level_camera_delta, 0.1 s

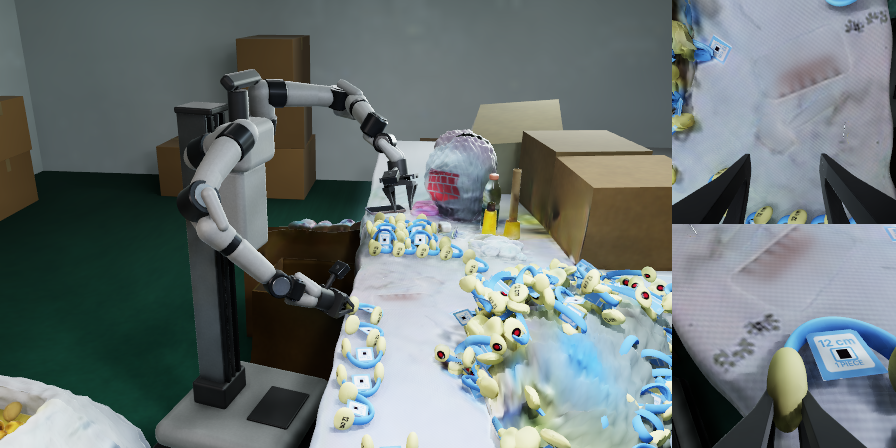R 39 791 1498, 70 50 51, 61 -4 -79, 13. L 191 552 1658, 13 96 -26, -93 21 30, 43. Camera 820, 0 34 94, 100 0 0

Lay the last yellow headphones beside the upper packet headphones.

R502497501500499499494 L500500500500500500501
